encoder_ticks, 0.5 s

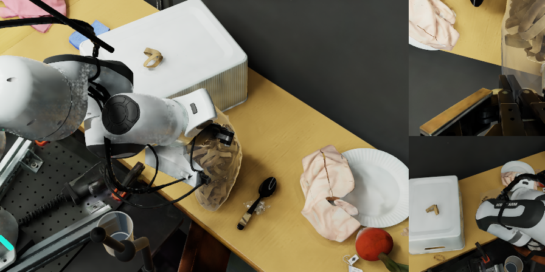R joints 61 -24 -100 -156 4 199 -62, 462 -301 234, 66 -16 -73, -6 96 -27, 5. Camera -137 -742 1287, 44 37 -82, 64 -77 0
2746,1770,913,275,2096,4313,1345,5

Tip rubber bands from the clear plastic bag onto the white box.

2770,1769,895,286,2096,4323,1341,0
